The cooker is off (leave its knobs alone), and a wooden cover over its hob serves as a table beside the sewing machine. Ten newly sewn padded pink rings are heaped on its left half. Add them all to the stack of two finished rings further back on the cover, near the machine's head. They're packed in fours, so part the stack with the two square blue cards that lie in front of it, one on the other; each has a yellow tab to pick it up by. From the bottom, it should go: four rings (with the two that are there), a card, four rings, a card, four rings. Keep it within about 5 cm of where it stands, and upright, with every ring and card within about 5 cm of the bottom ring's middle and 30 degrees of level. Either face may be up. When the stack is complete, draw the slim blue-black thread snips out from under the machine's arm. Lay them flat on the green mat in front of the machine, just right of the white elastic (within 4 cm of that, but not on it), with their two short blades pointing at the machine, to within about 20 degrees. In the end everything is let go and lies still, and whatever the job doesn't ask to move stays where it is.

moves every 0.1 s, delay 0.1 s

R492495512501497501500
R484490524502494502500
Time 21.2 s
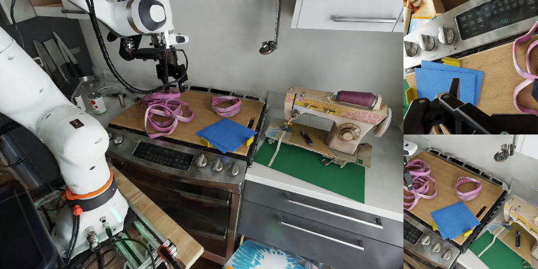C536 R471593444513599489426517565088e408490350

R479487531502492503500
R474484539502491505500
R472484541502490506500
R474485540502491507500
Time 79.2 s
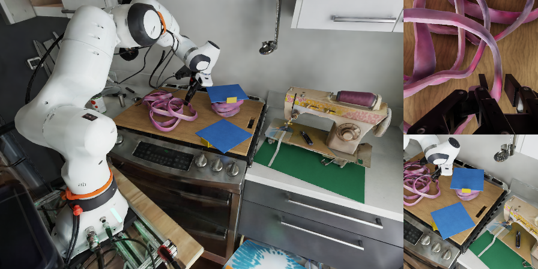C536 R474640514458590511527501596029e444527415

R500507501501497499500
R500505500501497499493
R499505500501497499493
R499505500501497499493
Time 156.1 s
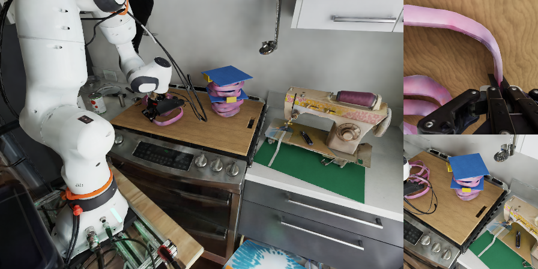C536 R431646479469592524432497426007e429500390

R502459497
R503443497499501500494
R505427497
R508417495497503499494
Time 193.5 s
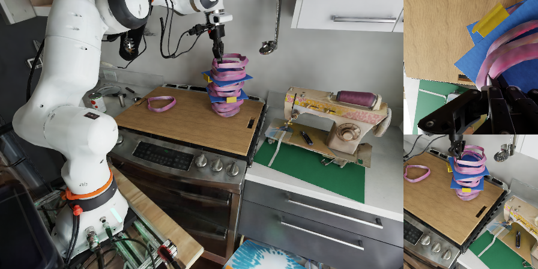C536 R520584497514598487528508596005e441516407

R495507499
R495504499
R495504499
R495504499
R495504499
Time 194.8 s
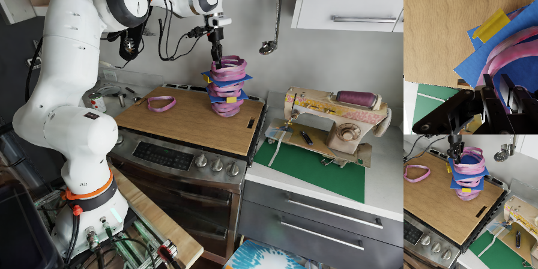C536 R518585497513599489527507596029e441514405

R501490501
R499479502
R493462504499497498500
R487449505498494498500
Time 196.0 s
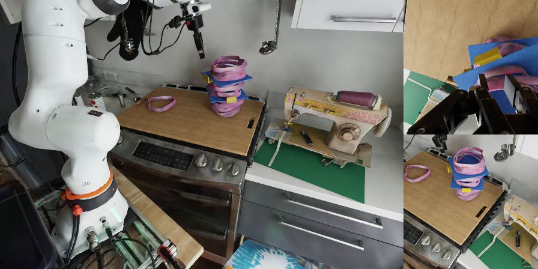C536 R496575501523597491499510600029e430505397

R466523497496483494500
R468526499497484494500
R470528501497484494500
R472529502497485494500
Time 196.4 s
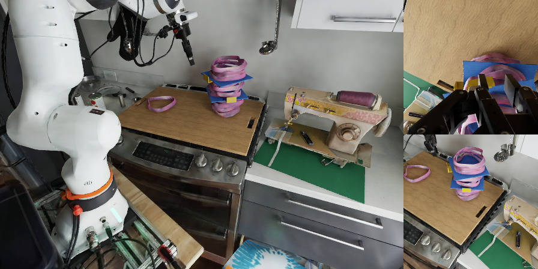C536 R482585502529595493481513597029e426501393

R483518501498489495500
R485518502498489495500
R485519504498489494500
R481524506498487494500
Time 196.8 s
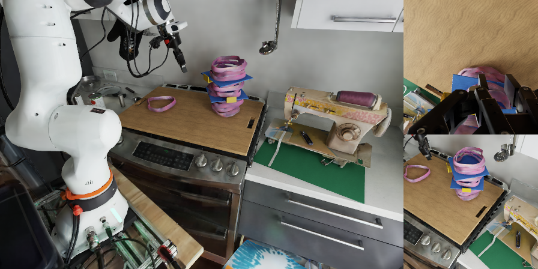C536 R475592503532595495471515595029e423501393

R487518504498491495500
R486519505498490495500
R486521507498489494500
R482526510498488494500
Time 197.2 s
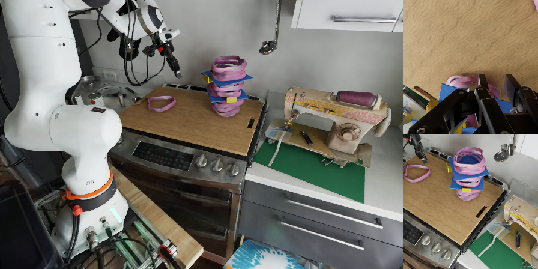C536 R467600504535593497461518591029e422501393

R488520508498491495500
R487522510498491495500
R488525513499490494500
R484531516498488493500
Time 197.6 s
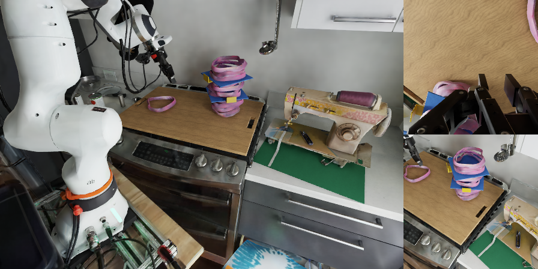C536 R459606505538593500452520585029e420501393

R491526514498491494500
R489528515498491494500
R489529517499491494500
R487530518499490494500
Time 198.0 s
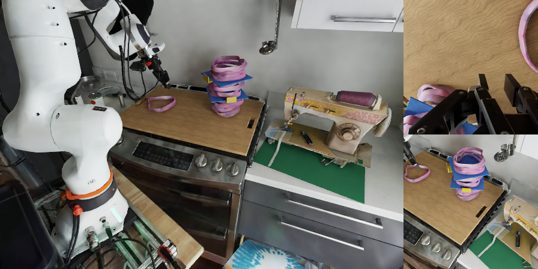C536 R452614506540591503443523579029e418502396

R491526516499492495500
R493523515499494495500
R496520515499495494500
R497518515500495494500
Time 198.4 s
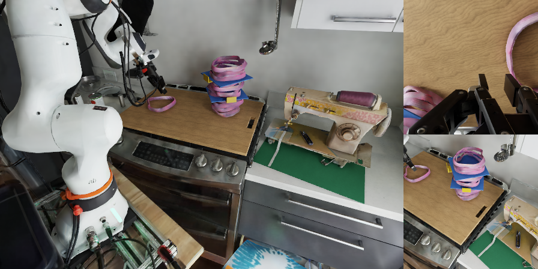C536 R445622508542591505436525573029e416504399

R498516515500496495500
R500514514500497495500
R503512513501498496500
R504511513501499496500
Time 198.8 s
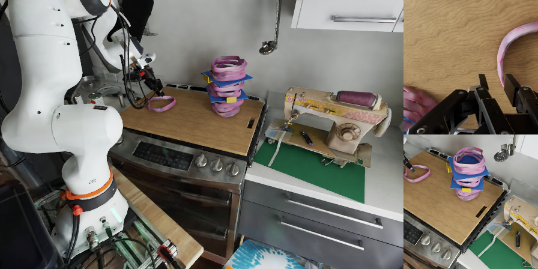C536 R441625509543590507432527568029e415506400

R505510513501499496500
R505510512501499495500
R504511512501499495500
R505509512501500496500
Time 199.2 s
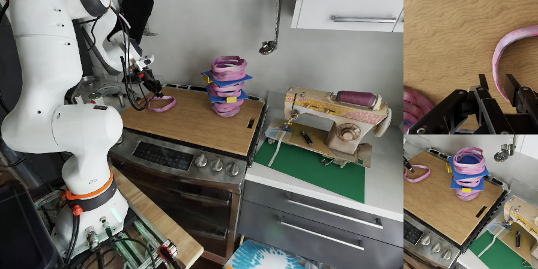C536 R440627509543590508430528566029e414506401

R507507511501501496500
R510505511501502496500
R511503511501502496500
R511503511501503497500
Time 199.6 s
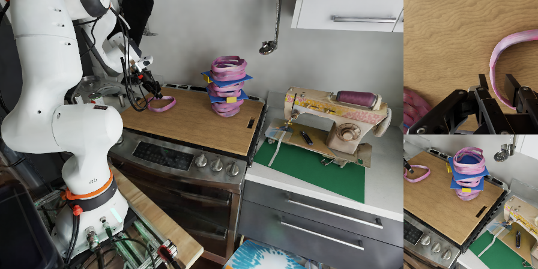C536 R439628509544590508430528565029e414507402

R511503511501503497500
R510503511501502497500
R509502511501502497500
R506501508
R503500505
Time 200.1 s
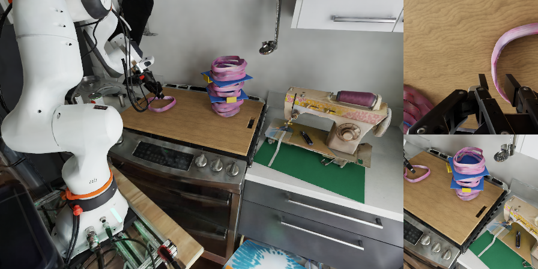C536 R442629512546588509431529567029e414508404

hold
R499498498
R499497497
R499498497
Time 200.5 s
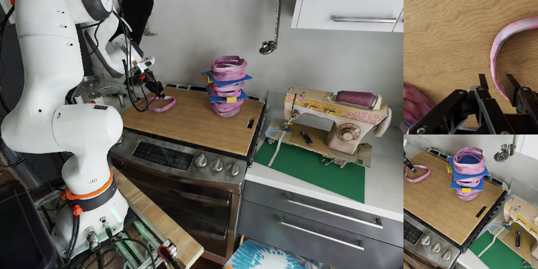C536 R442629513546588509432529567029e414509405

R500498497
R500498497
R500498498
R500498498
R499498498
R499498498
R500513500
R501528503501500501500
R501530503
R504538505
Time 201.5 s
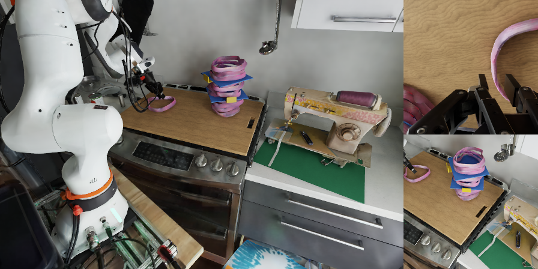C536 R442632512547588508432530568029e414510406

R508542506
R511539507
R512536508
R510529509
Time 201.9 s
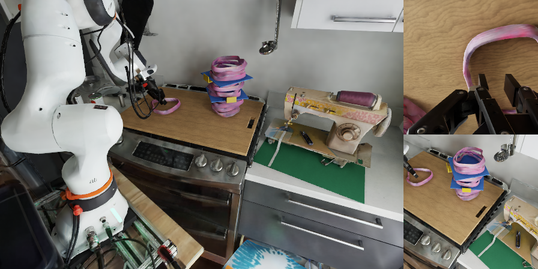C536 R444641512547588508432530567029e414514410

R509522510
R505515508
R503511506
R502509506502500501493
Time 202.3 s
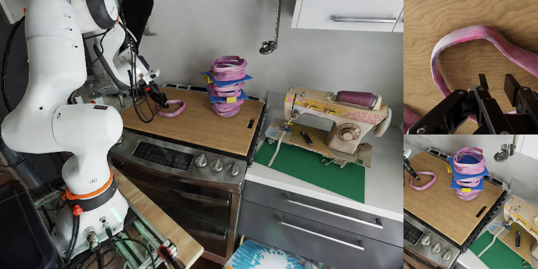C536 R446645512547588508432530567028e414516412

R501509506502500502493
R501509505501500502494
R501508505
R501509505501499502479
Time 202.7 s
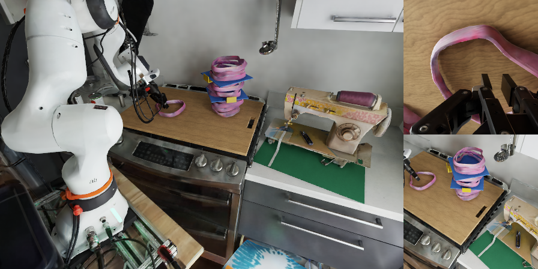C536 R446645512547588508433530568021e414516412

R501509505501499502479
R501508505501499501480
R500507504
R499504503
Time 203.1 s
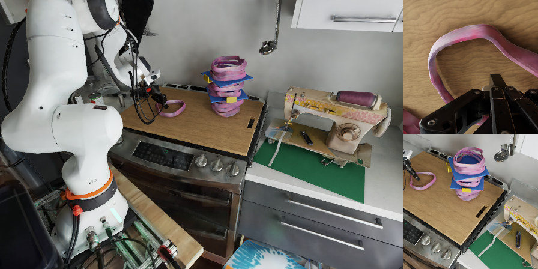C536 R446647512546589509432528568000e414517413

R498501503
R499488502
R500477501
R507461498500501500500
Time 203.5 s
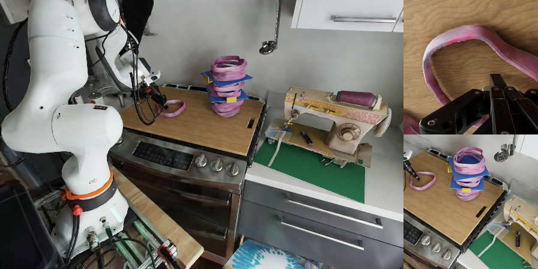C536 R446647514545589510432527568000e415517412

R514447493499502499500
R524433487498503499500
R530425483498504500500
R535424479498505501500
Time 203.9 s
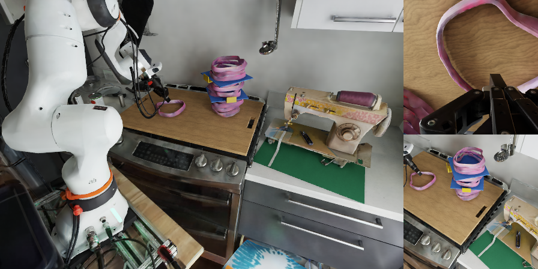C536 R455629516549587510435528571000e417511407

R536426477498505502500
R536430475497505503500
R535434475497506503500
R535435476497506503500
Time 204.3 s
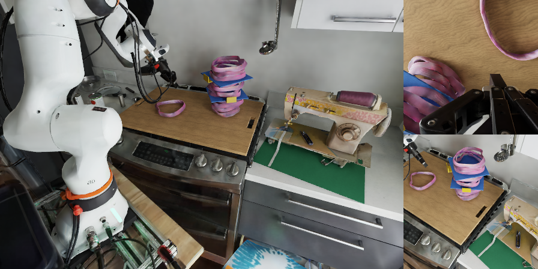C536 R467610513551586508439529574000e420505400

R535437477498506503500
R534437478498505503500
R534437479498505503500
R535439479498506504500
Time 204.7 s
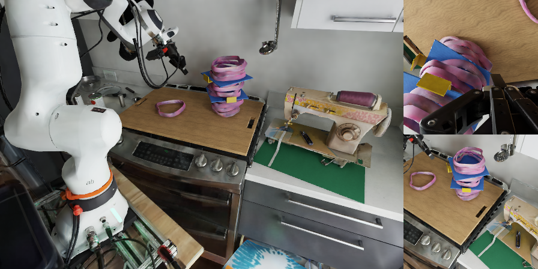C536 R483588509553585504446530578000e423501393

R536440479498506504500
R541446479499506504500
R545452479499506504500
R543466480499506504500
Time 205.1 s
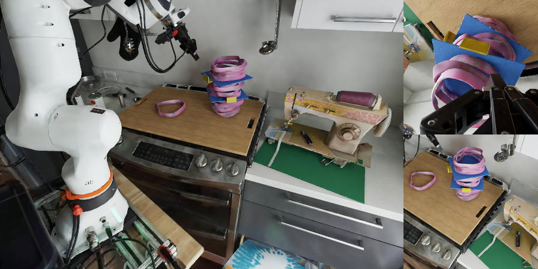C536 R497573506554584501452530582000e425500391

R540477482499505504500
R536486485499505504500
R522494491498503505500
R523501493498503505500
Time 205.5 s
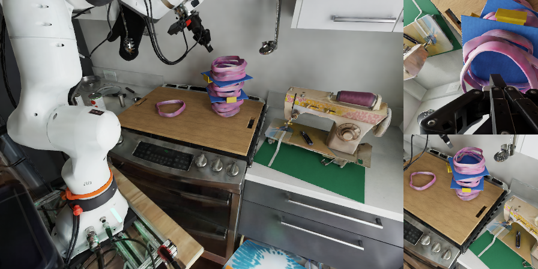C536 R511565500555583498457530585000e428500391

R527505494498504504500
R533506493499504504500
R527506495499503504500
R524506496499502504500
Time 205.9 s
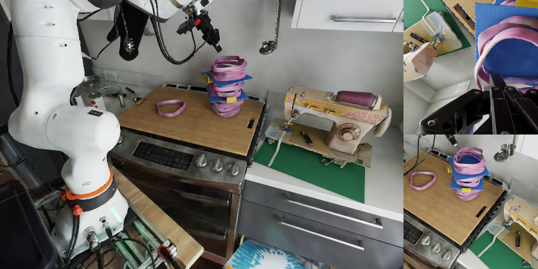C536 R522566498555583495462531587000e431502393

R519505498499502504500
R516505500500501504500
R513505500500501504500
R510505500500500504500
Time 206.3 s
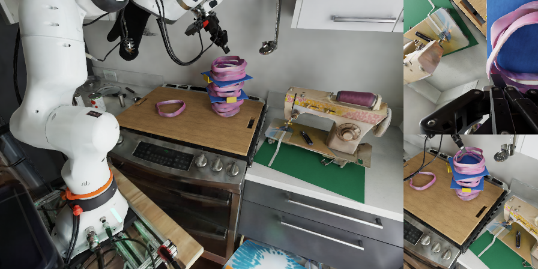C536 R529567496556583492466531588000e433504396

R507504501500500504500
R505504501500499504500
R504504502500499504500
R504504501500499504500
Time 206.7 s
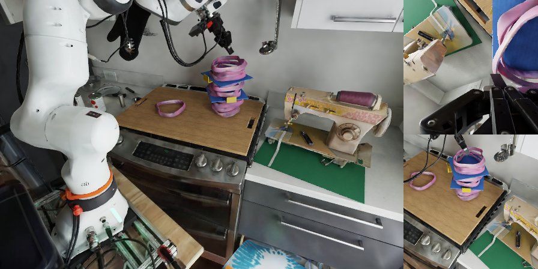C536 R533568495556583491467532589000e435505397

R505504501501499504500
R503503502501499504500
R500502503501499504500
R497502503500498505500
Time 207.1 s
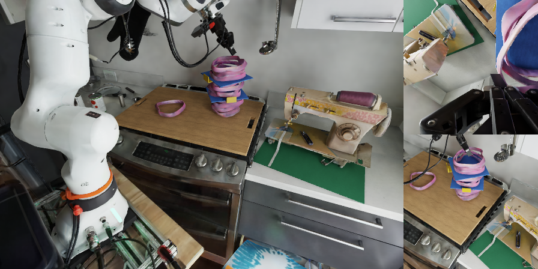C536 R535568495556582491468532589000e435506398

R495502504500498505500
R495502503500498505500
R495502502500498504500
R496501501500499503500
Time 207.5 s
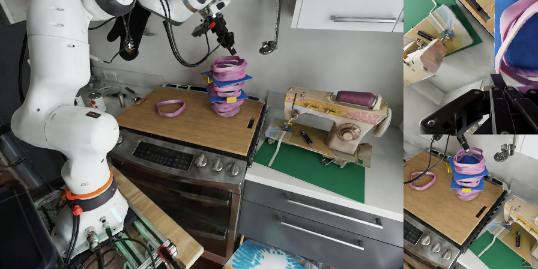C536 R535569496554584492466531589000e436507398

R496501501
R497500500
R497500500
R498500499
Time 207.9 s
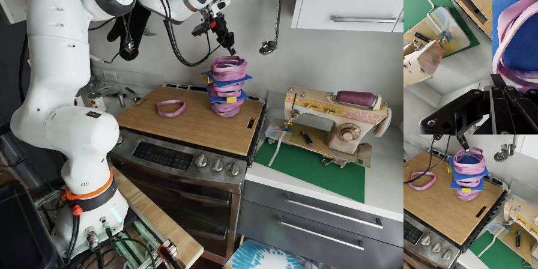C536 R534569496553585492465530589000e436507398

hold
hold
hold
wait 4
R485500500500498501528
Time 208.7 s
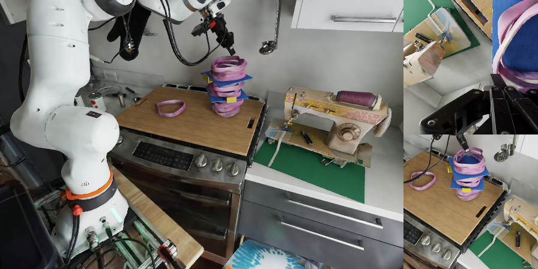C536 R534569496553584492466530589000e435507398

R470501499499496502528
R456501498498494503526
R446504494498493504514
R442505489498492504500
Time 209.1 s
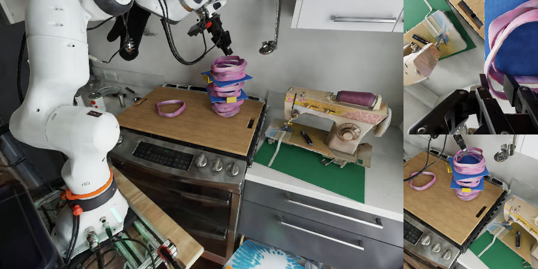C536 R524570499551586493461531587029e433505397

R443506485498492504500
R446512482499493504500
R449517481499493503500
R452521482499494502500
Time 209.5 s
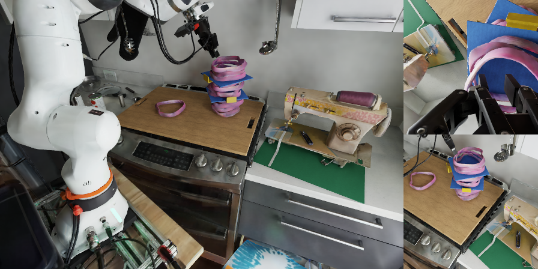C536 R509575498546588493453531583029e429502393

R455526486500494501500
R457529489500494500500
R460531490501494499500
R462532491501495499500
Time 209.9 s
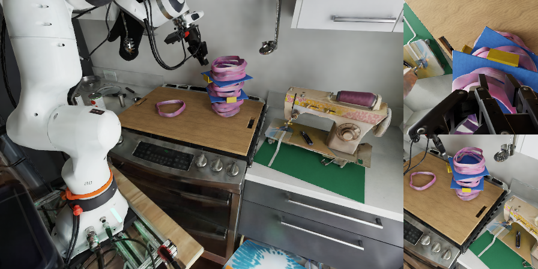C536 R499583497544590494448531580029e427500391

R463531491501495499500
R464531492501495499500
R464530493501495498500
R465531494501495498500
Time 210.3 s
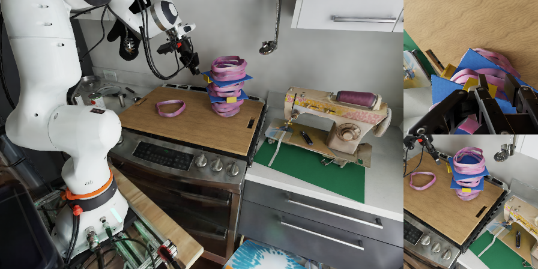C536 R489594497541591494443531577029e425500391

R465532495501495498500
R466534497502495499500
R468535498502495499500
R469537499501495499500
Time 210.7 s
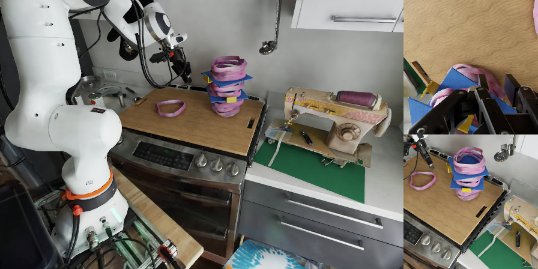C536 R477606497539592495439530573029e423500392

R469538501501495498500
R468539502501495498500
R470537502501495498500
R478528501501496498500
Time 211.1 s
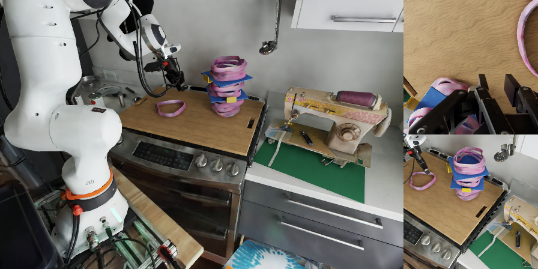C536 R469616498538592496436530570029e422502394

R482523500502496498500
R484519500502497498500
R485517500502497498500
R485515499502497498500
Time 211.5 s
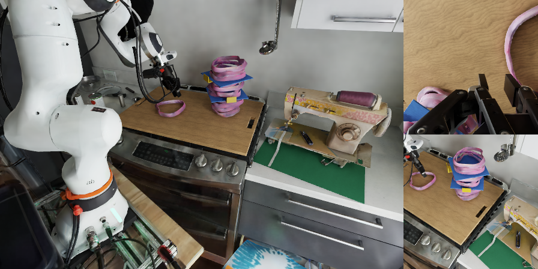C536 R465622498537593496433530568029e421504397

R486513499502498498500
R488512499502498498500
R489510498502498498500
R490510498503498498500
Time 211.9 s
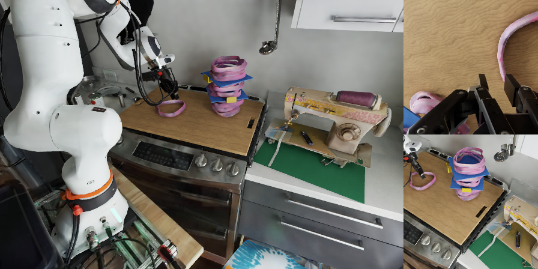C536 R462626499537593496432530567029e421505399

R490510498503498498500
R490510498502498498500
R491507498502499498500
R493505498502499497500
